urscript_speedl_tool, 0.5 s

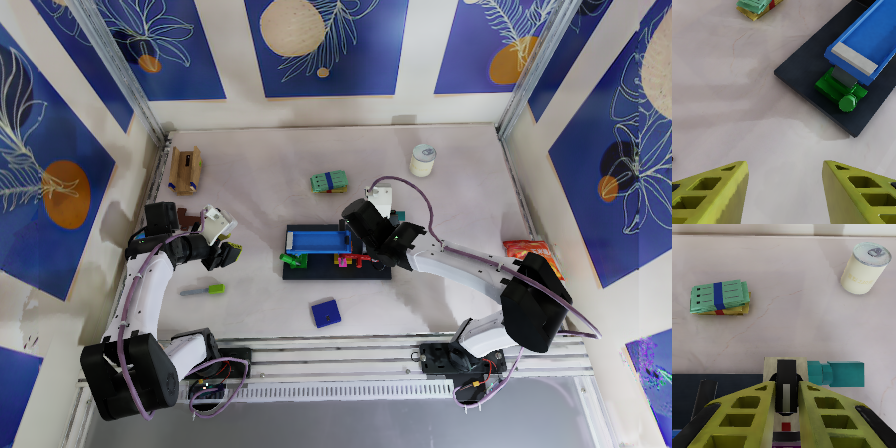R 84 786 494, 3 58 81, 100 -3 -2, 12. L -272 805 423, 54 69 48, 67 -1 -74, 44. Camera 949, -2 86 51, 100 2 0

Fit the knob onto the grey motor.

speedl(in_tool([-0.001, -0.001, 0.000, 0.00, -0.01, 0.00]), a=5) # right
rq_move(255) # right
speedl(in_tool([0.000, 0.000, 0.000, 0.00, 0.00, 0.00]), a=5) # left
rq_move(132) # left
